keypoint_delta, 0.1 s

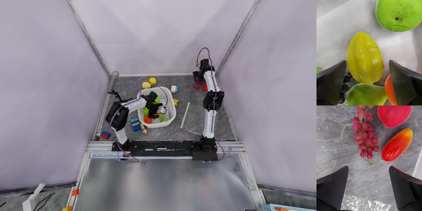R 360 831 714, 12 86 49, 98 -19 8, 77. L -48 912 429, 49 86 -11, -27 3 -96, 77. Camera 957, -3 87 49, 100 3 0

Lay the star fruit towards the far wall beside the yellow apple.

R500500500505499501496501500 L506511501507500507500500500
